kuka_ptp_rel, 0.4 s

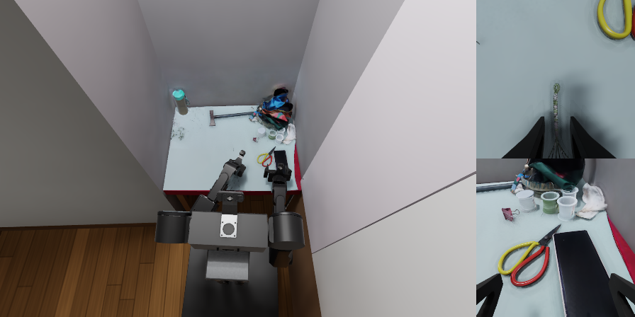R joints 5 4 -2 -106 -6 -1 31, 438 -230 84, 94 0 -35, -2 -100 -4, 99. L joints 16 5 -28 90 3 1 -75, 444 -21 41, 45 -25 -86, -47 -88 0, 23. Camera -189 -35 1363, 46 2 -89, 4 -100 0

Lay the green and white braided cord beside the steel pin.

R: GRIP(98.7)
L: PTP_REL {A1 1.63, A2 -1.72, A3 -3.30, A4 -2.16, A5 3.55, A6 2.66, A7 1.31}
